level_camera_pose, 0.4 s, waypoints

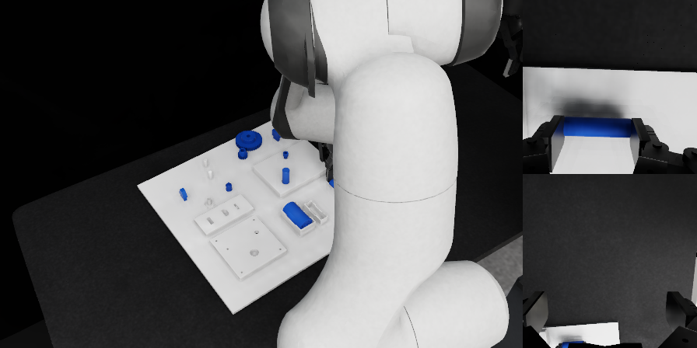R 401 577 825, -1 100 0, 50 0 -86, 85. L 150 846 773, -1 100 0, 57 0 -82, 46. Camera 884, -1 73 69, 100 2 0
R600644456499600500550500414085 L538711443499600500557500418046

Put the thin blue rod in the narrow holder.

L529706432499600499557500418006
